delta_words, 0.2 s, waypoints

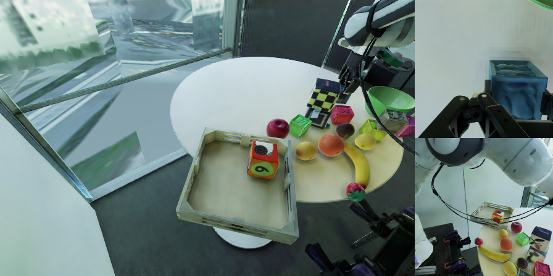R 548 460 703, 0 100 0, -19 0 -98, 50. Camera 518, 0 72 69, 100 0 0

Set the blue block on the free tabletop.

R left 1 down 12 away 1 tipaway 0 close 40
